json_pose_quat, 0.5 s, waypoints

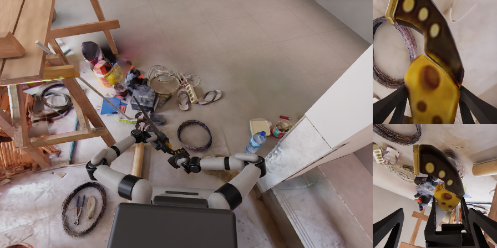R 360 42 301, 69 27 -67, -60 73 -33, 74. L 440 125 252, 6 -43 -90, -66 66 -37, 57. Camera -107 -7 1415, 52 0 -85, 4 -100 3
{"right": {"position": [0.360, 0.042, 0.301], "rotation": [0.407, -0.368, 0.836, -0.019], "gripper": 0.074}, "left": {"position": [0.440, 0.125, 0.252], "rotation": [0.049, 0.348, -0.910, 0.220], "gripper": 0.057}}

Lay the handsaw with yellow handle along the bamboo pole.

{"right": {"position": [0.394, -0.076, 0.378], "rotation": [0.417, -0.173, 0.890, -0.061], "gripper": 0.075}, "left": {"position": [0.441, 0.125, 0.252], "gripper": 0.017}}
